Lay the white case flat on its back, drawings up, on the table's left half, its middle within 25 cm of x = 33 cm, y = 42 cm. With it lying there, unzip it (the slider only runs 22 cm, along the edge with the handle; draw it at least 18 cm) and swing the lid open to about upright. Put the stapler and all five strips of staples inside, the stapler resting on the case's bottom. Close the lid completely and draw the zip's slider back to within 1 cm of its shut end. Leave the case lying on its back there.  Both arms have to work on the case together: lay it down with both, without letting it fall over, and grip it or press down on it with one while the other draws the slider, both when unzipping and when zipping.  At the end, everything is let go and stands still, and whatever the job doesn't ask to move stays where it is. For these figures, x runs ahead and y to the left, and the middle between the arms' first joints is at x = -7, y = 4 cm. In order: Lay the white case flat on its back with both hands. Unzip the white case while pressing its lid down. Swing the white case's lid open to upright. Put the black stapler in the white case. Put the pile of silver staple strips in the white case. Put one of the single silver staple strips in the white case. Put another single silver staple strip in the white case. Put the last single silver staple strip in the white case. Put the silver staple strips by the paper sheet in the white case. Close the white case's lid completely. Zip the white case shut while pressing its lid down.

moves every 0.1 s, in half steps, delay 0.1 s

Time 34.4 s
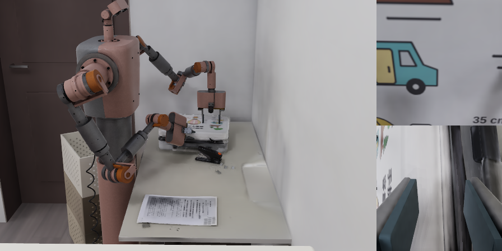C522 R508709738562549561485584447026e430703622 L532707779501600499400501510078e491662844

R536490502520516540500e594472492
R538484500518516542500e600464494
R536480496514518543500e596458494
R528478495512518537500e584458495
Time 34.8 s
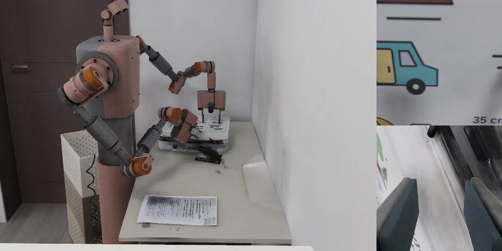C522 R515708738552559562452580464026e448697621 L532707779501600499400501510078e491662844

R522478496509512527500e564464496
R514484497504506516500e538478498
R506494499501504506500e516490500
hold
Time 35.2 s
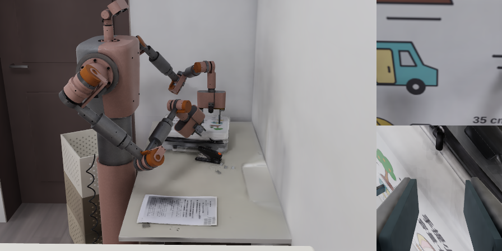C522 R519704737546564561436572473026e460691620 L532707779501600499400501510078e491662844

hold
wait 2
R504504498503504508500e506496497
R516516494509514525500e522486496
R529526491513526547500e538474496
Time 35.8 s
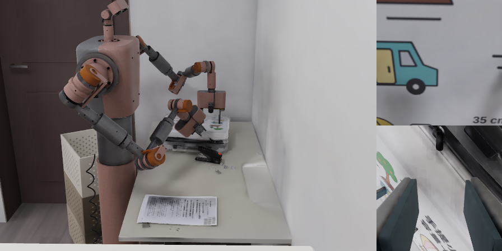C522 R519705737545565561434570474026e461690620 L532707779501600499400501510078e491662844

R537526488516534561500e548464497
R541516486518536560500e550460497
R537506486515532551500e542464496
R525498491507522533500e528474499
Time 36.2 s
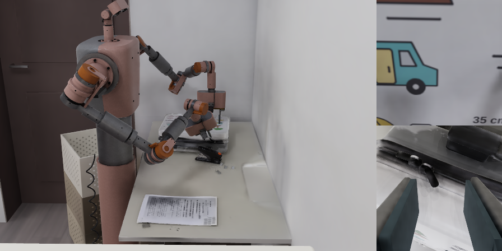C522 R526710735529574561406534504026e470683620 L532707779501600499400501510078e491662844

R512498497501508512500e512488501
hold
hold
hold
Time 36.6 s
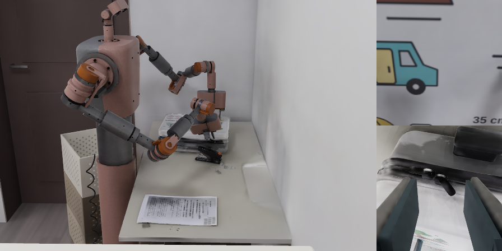C522 R528710733526576560404524511026e473681620 L532707779501600499400501510078e491662844

hold
R501514514e497502510
R506540538e491500529
R506548542e489500533
R500526522e494500517
R499506506
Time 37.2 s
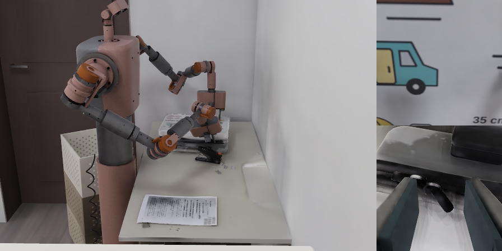C522 R529716740525576560403523511026e472680624 L532707779501600499400501510078e491662844

hold
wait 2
R502504502
R505508506
R503510508
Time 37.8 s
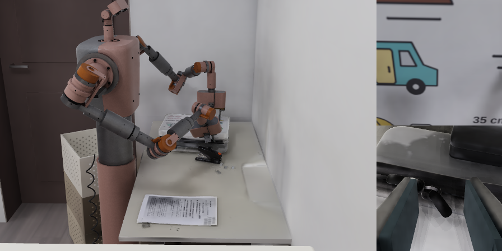C522 R530717740525576560403523511026e472680625 L532707779501600499400501510078e491662844

R503510508
R503510508
R503510508
R503510508
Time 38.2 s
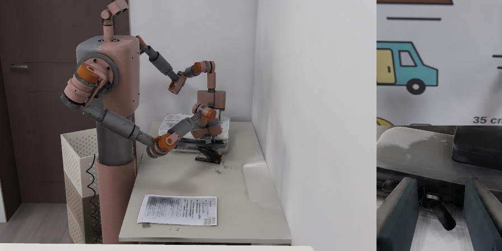C522 R530719742525576560403524511026e472680627 L532707779501600499400501510078e491662844

R500500500
R500500500
R500504500
hold
R500502502500500500475
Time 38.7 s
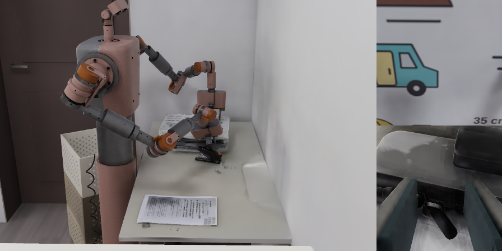C522 R531720742526576560404524511026e472680627 L532707779501600500401501510078e491662844

R500502502500500500475
R500502500500500500488
R500502500500500500488
R498502500500500500488
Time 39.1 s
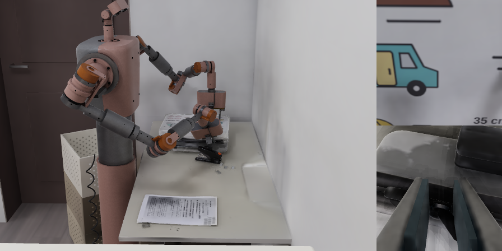C522 R531720742526576560404525511013e471680627 L532707779501600500401501510078e491662844

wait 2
R494502501
R488500503
R472502503
R460502504
R446502507
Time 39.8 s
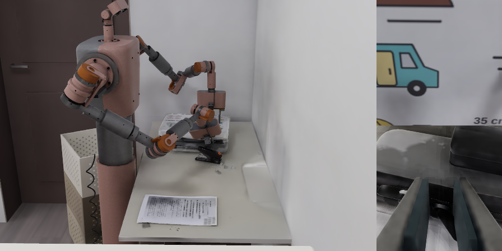C522 R529720742527575560404525512013e470681627 L532707779501600500401501511078e491662844

R439502508
R437502508
R437502508
R437502508e451532511
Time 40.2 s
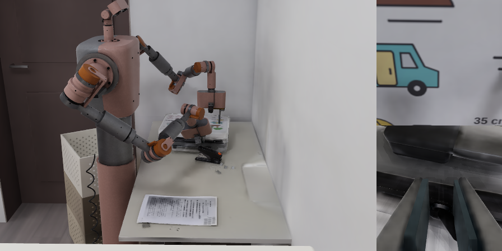C522 R517720744527575560404525512013e465685626 L532707779501600500401501511078e491662844

R435502509e443534516
R431502509
R431502509
R433502509e443526516
